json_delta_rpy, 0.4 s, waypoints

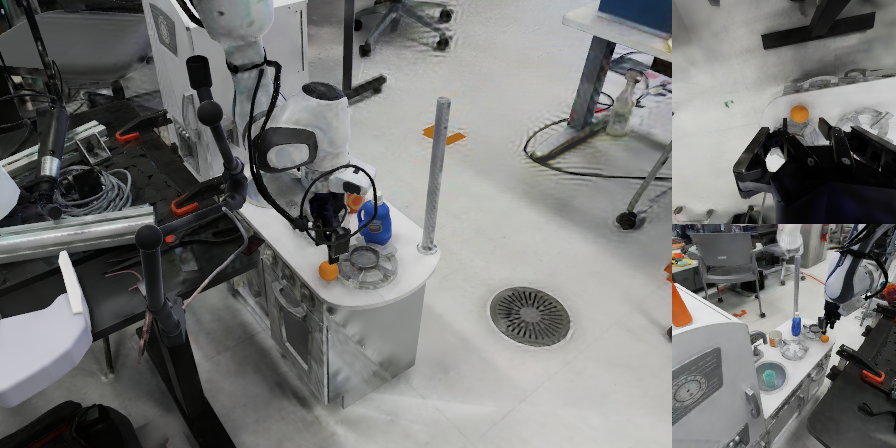R 533 -154 78, -1 0 -100, 10 100 0, 57. Camera 85 -890 865, 41 65 -64, 84 -54 0

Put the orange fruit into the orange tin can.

{"arm": {"position": {"x": 1.4, "y": 0.7, "z": -46.8}, "rotation": {"roll": 0.1, "pitch": -0.3, "yaw": 0.0}}}
